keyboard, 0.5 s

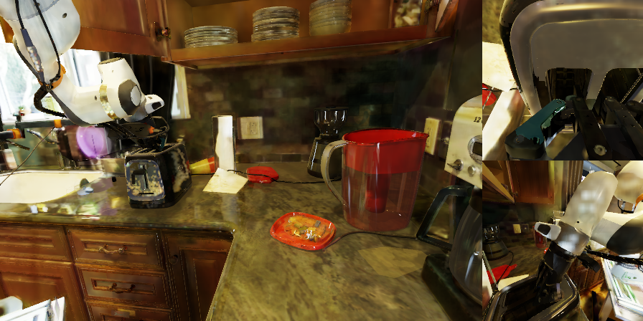R -319 194 872, 10 88 47, -99 2 16, 20. Camera 372, -1 27 96, 100 5 0

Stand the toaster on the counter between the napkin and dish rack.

> d1 f9 x20
